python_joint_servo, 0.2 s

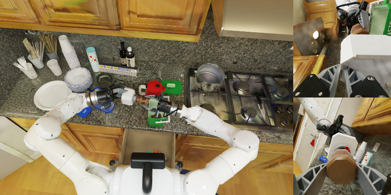R joints 8 -33 -31 -100 67 -39 21, 466 24 214, 25 97 4, 89 -24 39, 44. L joints -43 -41 81 -84 24 -44 72, 494 134 269, 27 -96 5, 11 -2 -99, 3. Camera -104 6 1113, 55 1 -83, 3 -100 1
right.servo_j([0.133, -0.571, -0.549, -1.741, 1.168, -0.676, 0.373])
right.gripper.move(0.044)
left.servo_j([-0.743, -0.723, 1.413, -1.468, 0.415, -0.772, 1.263])
left.gripper.move(0.003)

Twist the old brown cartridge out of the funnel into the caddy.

right.servo_j([0.131, -0.552, -0.544, -1.744, 1.170, -0.679, 0.391])
right.gripper.move(0.000)
left.gripper.move(0.000)
